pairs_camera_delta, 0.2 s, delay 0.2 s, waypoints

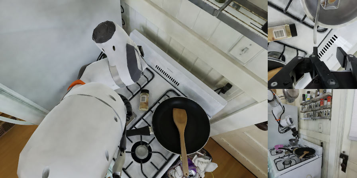R 34 -92 776, 33 17 93, 17 -98 12, 39. Camera 902, -1 -37 -93

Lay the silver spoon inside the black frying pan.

position x=-4 y=+27 z=+56 rotation rx=+4.4 ry=+3.0 rz=-3.8 grip=-5
